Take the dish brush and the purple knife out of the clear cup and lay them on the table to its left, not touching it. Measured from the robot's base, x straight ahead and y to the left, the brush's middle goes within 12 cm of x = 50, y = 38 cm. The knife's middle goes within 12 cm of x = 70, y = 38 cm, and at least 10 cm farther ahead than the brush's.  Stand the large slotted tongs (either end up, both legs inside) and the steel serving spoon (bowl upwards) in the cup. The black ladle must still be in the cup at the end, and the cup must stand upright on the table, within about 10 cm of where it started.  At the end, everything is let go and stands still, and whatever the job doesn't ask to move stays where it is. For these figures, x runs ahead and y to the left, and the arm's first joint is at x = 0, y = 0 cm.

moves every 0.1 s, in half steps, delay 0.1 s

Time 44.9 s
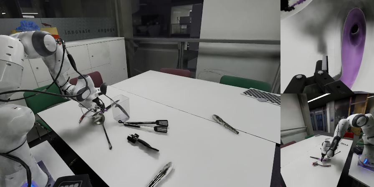C525 R412657508509595529406498533065e382515416

R495434458498496496500
R494428436495492493500
R492422420495488491500
R496428408493482489500
R499434401491480489500
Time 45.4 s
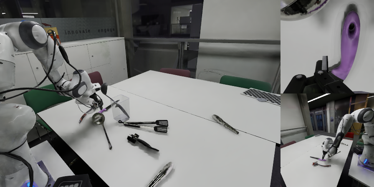C525 R412646501511595530405502530065e379507408

R502454421491484491500
R510466418489478493500
R515474415487472492500
R516482433489476493500
R525486432487470496500
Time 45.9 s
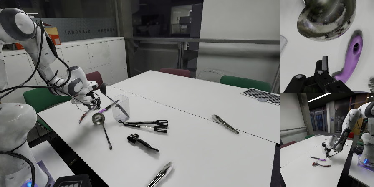C525 R412639487512595527402508518065e378498396

R533488431484464498500
R545494428478458501500
R553494429476454503500
R554496433476452505500
R549498439479456507500
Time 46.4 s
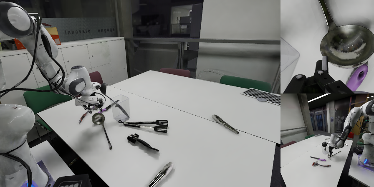C525 R420638472507598517401508491065e383494389

R533498457483466506500
R526500468485472506500
R523500475487474506500
R524498481488476504500
R521496491492484503500
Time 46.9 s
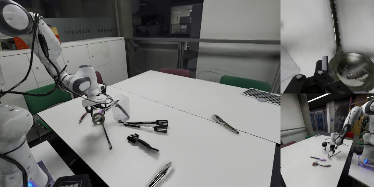C525 R425639463501600508404504471065e385493385

R522496495492486503500
R520496495492488503500
R522496495492488503500
R524496495492488501500
R526496495492488501500
